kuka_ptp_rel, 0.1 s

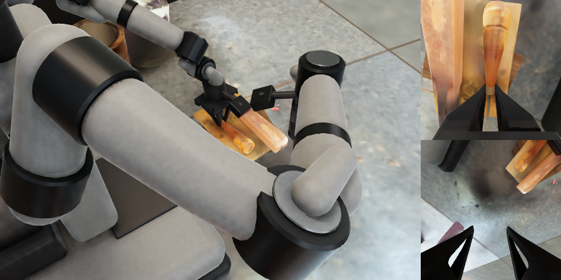R joints -63 60 -67 -116 -21 3 -78, 412 -164 320, 3 -7 -100, 71 70 -2, 61. L joints -35 43 -65 -101 5 45 -39, 392 103 108, 3 -25 -97, -98 -18 2, 16. Camera -3 -469 947, 32 51 -80, 84 -54 -1

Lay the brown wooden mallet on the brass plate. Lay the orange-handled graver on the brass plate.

R: GRIP(61.4)
L: PTP_REL {A1 0.15, A2 -0.33, A3 0.04, A4 0.37, A5 -0.17, A6 -0.07, A7 0.01}
L: GRIP(0.0)
